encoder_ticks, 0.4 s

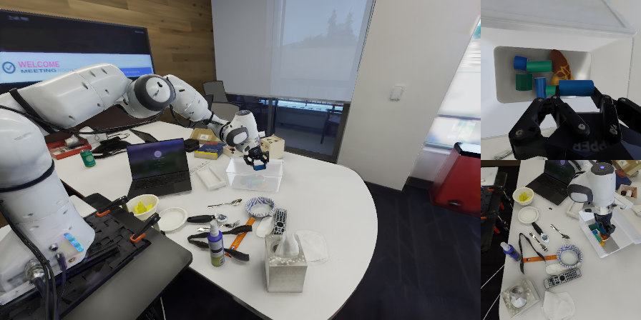R joints -1 72 -20 -64 29 151 128, 796 -221 126, 31 -12 -94, 35 -91 23, 59. Camera -55 -627 654, 75 47 -46, 52 -85 -2
2035,2864,1816,1315,2374,3766,3510,59

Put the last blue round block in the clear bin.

1999,2966,1836,1432,2381,3787,3514,20
